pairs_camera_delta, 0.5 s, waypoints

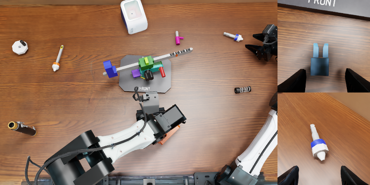R 468 -210 966, -65 -42 64, 61 -79 10, 51. L 41 77 881, -6 -22 97, 99 -11 4, 48. Camera 896, 0 -31 -95

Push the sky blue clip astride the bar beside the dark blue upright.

R: position x=+0 y=+0 z=+0 grip=+1 | L: position x=-9 y=+0 z=+20 rotation rx=-1.3 ry=+0.1 rz=+1.2 grip=+1
